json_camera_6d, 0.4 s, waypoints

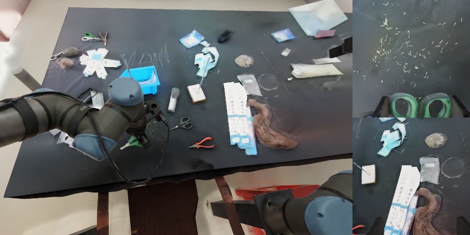R 421 -160 386, -17 0 99, 98 -12 16, 88. L -149 83 630, -8 47 88, 61 72 -33, 76. Camera 656, 8 -47 -88
{"right": {"position": [0.421, -0.160, 0.386], "rotation": [-0.116, -0.993, -0.020, 0.979, -0.118, 0.165], "gripper": 0.088}, "left": {"position": [-0.149, 0.083, 0.630], "rotation": [0.787, -0.511, 0.347, 0.612, 0.719, -0.329], "gripper": 0.076}}

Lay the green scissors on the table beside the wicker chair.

{"right": {"position": [0.421, -0.160, 0.386], "rotation": [-0.116, -0.993, -0.020, 0.979, -0.118, 0.165], "gripper": 0.088}, "left": {"position": [-0.191, 0.132, 0.605], "rotation": [0.763, -0.537, 0.359, 0.641, 0.699, -0.316], "gripper": 0.064}}
